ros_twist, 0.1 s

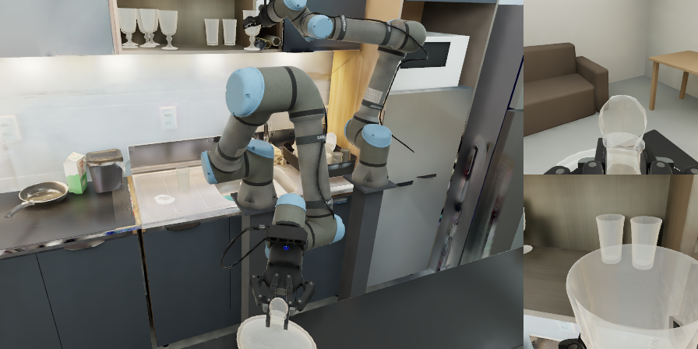R 440 125 781, 92 20 -35, 21 -98 0, 64. L -691 495 335, -83 50 -26, 51 86 0, 29. Camera -1167 737 888, 84 -35 -42, -38 -93 3

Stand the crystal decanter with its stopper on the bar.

right_twist: {linear: {x: 0.051, y: 0.280, z: 0.005}, angular: {x: 0.00, y: 0.00, z: 0.91}}
right_gripper: {position: 0.024}
left_twist: {linear: {x: 0.000, y: 0.000, z: 0.000}, angular: {x: 0.00, y: 0.00, z: 0.00}}
left_gripper: {position: 0.000}
